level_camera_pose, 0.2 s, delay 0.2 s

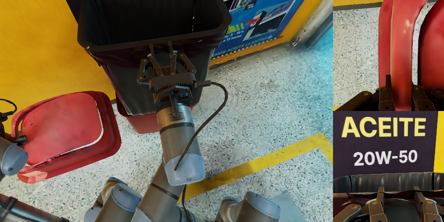R -14 433 348, -17 0 99, 99 0 17, 40. L -581 829 195, -17 98 14, 93 11 36, 20. Camera 1381, 0 92 38, 100 0 0
R497608337483500599599500517040 L355707299483598514593511536020

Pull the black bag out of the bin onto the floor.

R496599337483493598599500517001 L355707299483597514593511536000
